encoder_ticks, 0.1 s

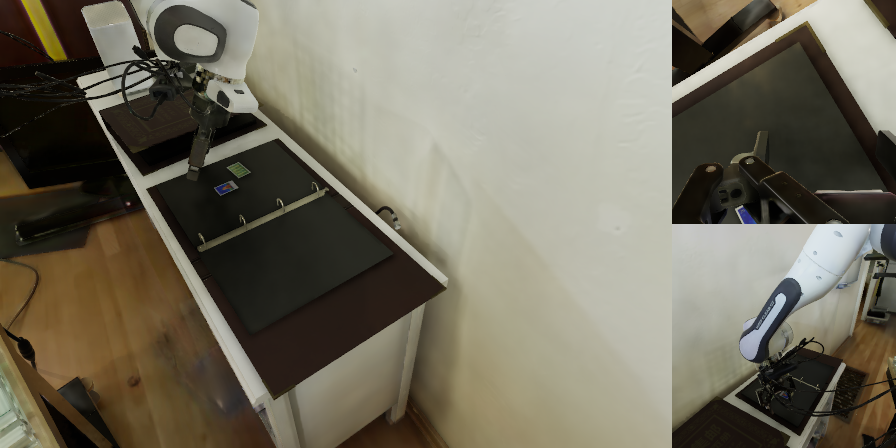R joints 32 55 -22 -101 39 123 27, 493 144 34, -42 15 -89, 62 76 -17, 80. Camera 182 -589 570, 50 52 -69, 70 -72 -3
2408,2678,1802,899,2497,3448,2351,80

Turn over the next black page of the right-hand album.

2395,2707,1813,925,2501,3447,2348,80
